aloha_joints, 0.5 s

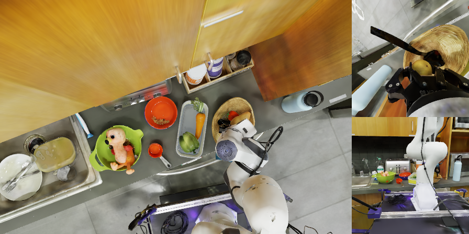R joints -27 -2 -1 -160 -76 167 65, 364 -171 65, 18 -35 -92, 38 89 -26, 60. Camera 406 91 1446, 4 -1 -100, -22 -98 0
[-0.477, -0.037, -0.022, -2.791, -1.335, 2.914, 1.142, 0.69]

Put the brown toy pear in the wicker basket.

[-0.488, 0.002, -0.021, -2.757, -1.394, 2.925, 1.186, 0.89]
